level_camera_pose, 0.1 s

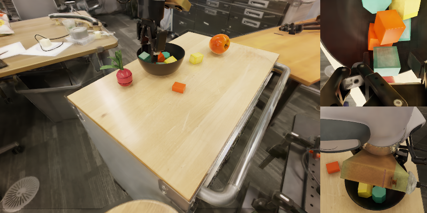R -42 247 492, -11 99 -11, 57 -3 -82, 63. Camera 313, -2 70 71, 100 2 0
R489562373489599489557497418063

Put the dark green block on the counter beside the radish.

R488562373488599489556497417022
